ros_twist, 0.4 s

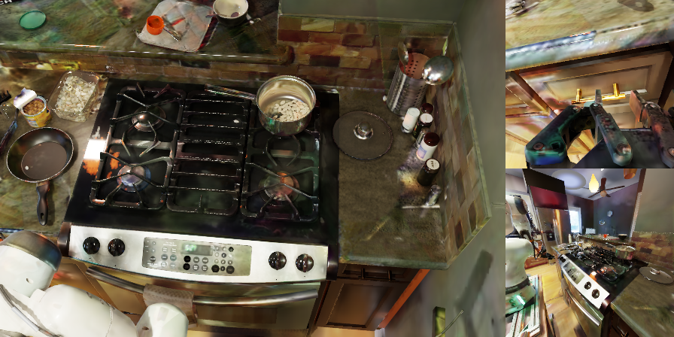R 280 489 160, 85 15 -51, 3 -97 -23, 41. Camera -189 -244 1551, 53 8 -85, 13 -99 -1

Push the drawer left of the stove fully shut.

twist: {linear: {x: 0.001, y: -0.001, z: 0.000}, angular: {x: 0.00, y: 0.00, z: 0.00}}
gripper: {position: 0.040}
